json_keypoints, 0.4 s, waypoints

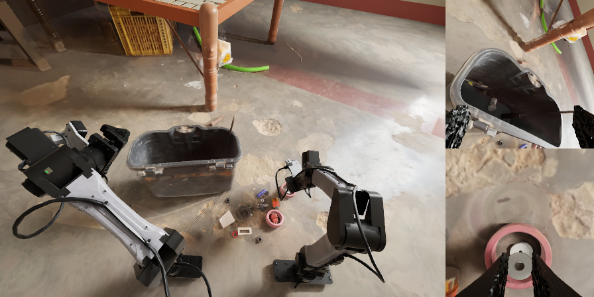R 332 -241 50, 32 11 -94, 33 -95 0, 24. L 236 361 427, 87 -9 -49, 34 -62 71, 94. Camera -101 56 850, 62 2 -78, 4 -100 1
{"right": {"points": [293.9, -253.4, 162.9, 324.9, -220.1, 49.7, 339.1, -261.3, 49.9]}, "left": {"points": [131.9, 371.0, 485.9, 255.2, 325.1, 467.4, 216.9, 396.2, 386.9]}}

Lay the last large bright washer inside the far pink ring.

{"right": {"points": [293.3, -251.9, 142.0, 324.3, -221.6, 28.6, 336.3, -256.5, 28.6]}, "left": {"points": [131.7, 370.9, 485.9, 255.0, 324.8, 467.6, 216.9, 396.0, 387.1]}}
